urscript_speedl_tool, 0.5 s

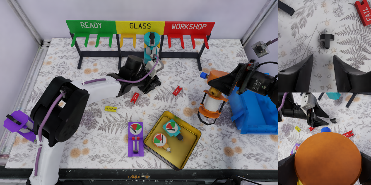R 272 475 328, -68 30 67, 72 45 53, 87. L 64 677 439, 71 56 43, 51 1 -86, 39. Camera 708, 0 87 50, 100 -1 0

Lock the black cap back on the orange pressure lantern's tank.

speedl(in_tool([0.000, 0.000, 0.000, 0.00, 0.00, 0.00]), a=5) # right
rq_move(134) # right
speedl(in_tool([0.000, 0.001, 0.027, 0.00, 0.00, 0.00]), a=5) # left
rq_move(156) # left
